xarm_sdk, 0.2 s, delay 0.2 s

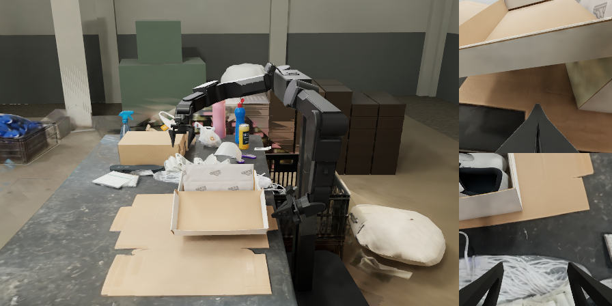R 514 45 199, 14 53 -83, 97 -25 0, 69. L 167 501 62, 92 -13 -36, -7 -98 18, 0. Camera 484 1844 811, -10 -93 -34, -99 11 0
right.set_servo_cartesian([513.7, 45.1, 198.7, 179.7, -33.5, 75.7])
right.set_gripper_position(584)
left.set_servo_cartesian([167.2, 500.6, 61.9, 153.8, -66.4, 20.1])
left.set_gripper_position(0)

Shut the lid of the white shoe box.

right.set_servo_cartesian([513.6, 45.3, 198.5, 179.7, -33.5, 75.8])
right.set_gripper_position(593)
left.set_servo_cartesian([167.1, 501.3, 47.4, 153.8, -67.6, 21.5])
